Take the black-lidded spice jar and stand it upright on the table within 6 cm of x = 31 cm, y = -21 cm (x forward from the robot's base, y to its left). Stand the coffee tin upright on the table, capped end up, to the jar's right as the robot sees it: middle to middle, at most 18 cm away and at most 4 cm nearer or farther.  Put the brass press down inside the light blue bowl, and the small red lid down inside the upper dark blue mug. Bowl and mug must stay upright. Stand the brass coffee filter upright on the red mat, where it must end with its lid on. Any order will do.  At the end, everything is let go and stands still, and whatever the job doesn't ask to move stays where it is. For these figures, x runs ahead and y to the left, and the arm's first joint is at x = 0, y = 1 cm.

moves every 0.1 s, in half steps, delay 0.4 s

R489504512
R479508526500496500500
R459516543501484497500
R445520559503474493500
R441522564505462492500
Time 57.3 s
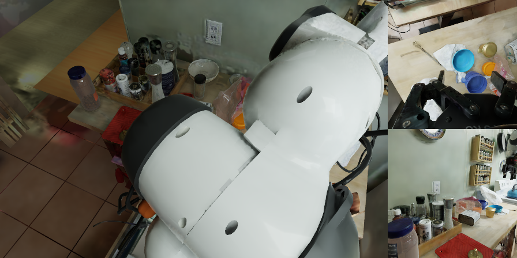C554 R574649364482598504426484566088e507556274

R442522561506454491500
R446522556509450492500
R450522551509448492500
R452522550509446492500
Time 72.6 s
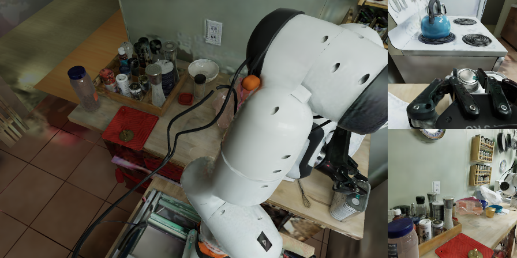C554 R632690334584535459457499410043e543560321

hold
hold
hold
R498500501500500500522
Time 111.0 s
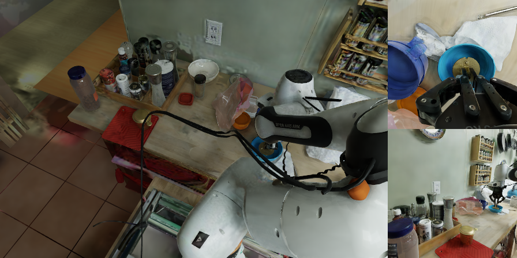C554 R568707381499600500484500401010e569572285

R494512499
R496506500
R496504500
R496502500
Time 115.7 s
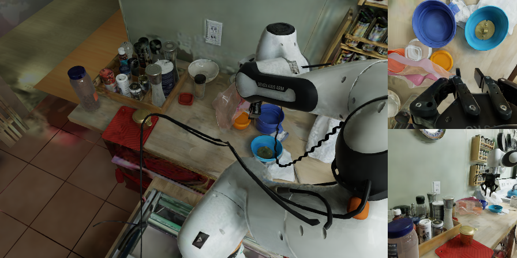C554 R549681400498600504484504401032e566569288

R457480578491508497516
R456482579492508495509
R456486579491508494517
R452488581491508494509
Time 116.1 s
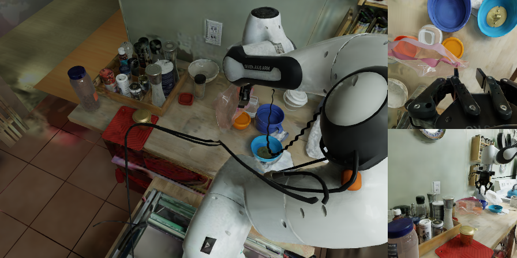C554 R541677410498600504485504401042e563566298

R452492581494506494517
R450496580494506494509
R450500578494508494517
R449506576494508494513
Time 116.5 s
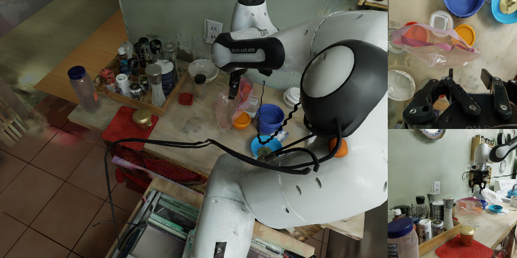C554 R533676421497600503485503401061e560565310

R448510574492508495510
R448514574493506497505
R449522571493506497500
R449528569492506498500
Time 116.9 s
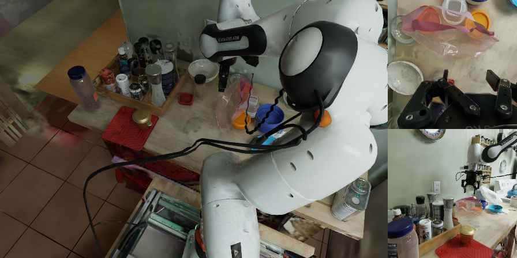C554 R524677432498600503485503401076e556566323

R467526548491506497500
R469530544491506497500e491542568
R474530541491506497500
R476530540492506495500
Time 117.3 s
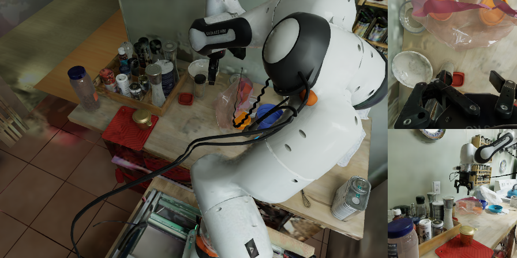C554 R516678443499600504484504401084e552569334

R479526530492504495500
R482526524492504495500
R486526519492504495500
R489528516491504494500
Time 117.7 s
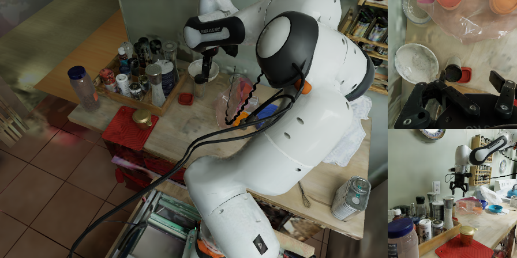C554 R511682450498600504484503401084e551574341

R490528514491504494500
R490526511491506494500
R490526511491506494500
R490526511491506494500
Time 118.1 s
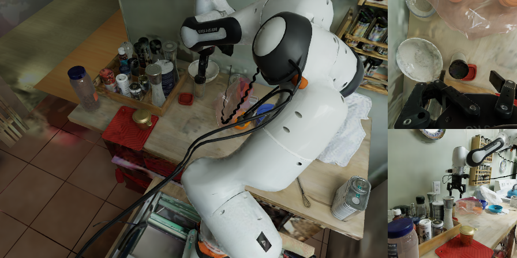C554 R508684453498600504484504401084e551577346

R493524507491504494500
R495520503491504494500
R498516501491504494500
R502514499493504493500
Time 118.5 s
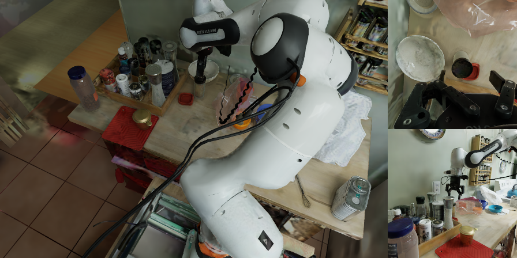C554 R506686455497600504484503401084e551579348

R501514497493504493500
R499512498494504494500
R497508499495502496500
R500504500
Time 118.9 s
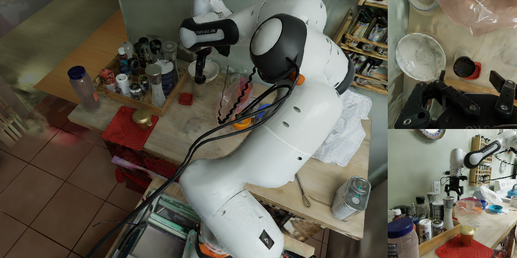C554 R506687456497600503483503401084e550580350

hold
hold
hold
hold
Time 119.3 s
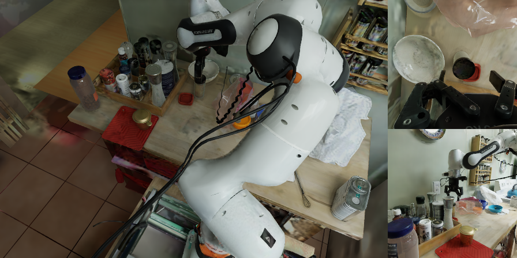C554 R505689456500600500482500402084e549582352

hold
hold
hold
hold
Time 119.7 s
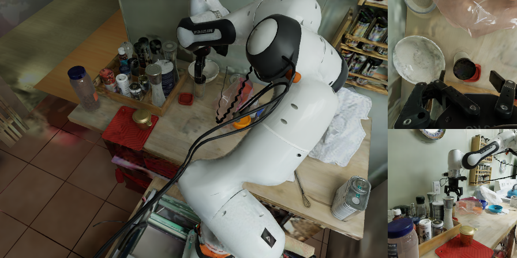C554 R506689456500600500482500402084e549582352

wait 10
R498512501
R497522507
R499538510
R499548513
R497554514
R492544517
R489538516
R489530516
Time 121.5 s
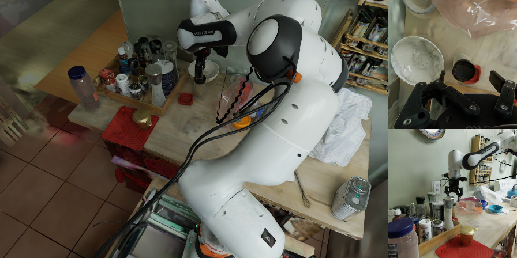C554 R506690456501600499482500402084e550583352

R491528515
R491528515
R491530515
R490532514
